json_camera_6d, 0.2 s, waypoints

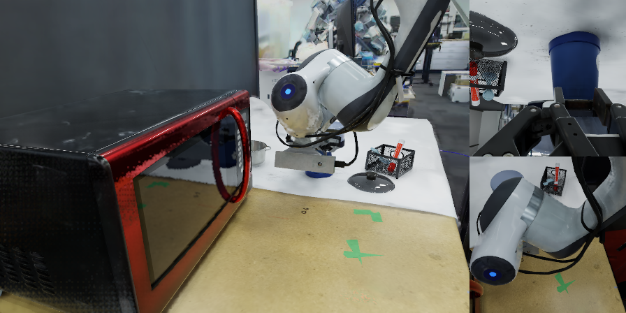R 230 -18 856, 39 29 87, -89 -11 44, 37. Camera 394, -4 -94 -35
{"arm": {"position": [0.230, -0.018, 0.856], "rotation": [-0.223, 0.951, -0.214, -0.893, -0.112, 0.435], "gripper": 0.037}}

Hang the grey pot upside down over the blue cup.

{"arm": {"position": [0.224, -0.001, 0.870], "rotation": [-0.224, 0.953, -0.204, -0.893, -0.117, 0.434], "gripper": 0.000}}
